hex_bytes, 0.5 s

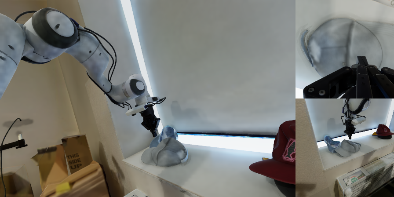R -9 176 804, 6 100 -3, -76 7 65, 1. Camera 323, 1 -3 100, 96 27 0

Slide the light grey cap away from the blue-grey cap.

7C586181F7AE807808FF9
